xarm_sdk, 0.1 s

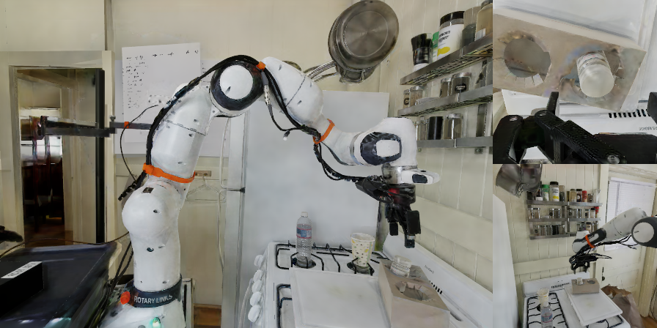R 660 -68 205, 11 -5 -99, 36 93 -1, 86. Camera 76 -618 456, 22 97 -8, 97 -22 5
arm.set_servo_cartesian([659.7, -67.6, 204.9, -179.6, 7.1, 158.9])
arm.set_gripper_position(848)

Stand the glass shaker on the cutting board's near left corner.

arm.set_servo_cartesian([668.0, -69.5, 205.0, -179.9, 7.7, 160.3])
arm.set_gripper_position(850)
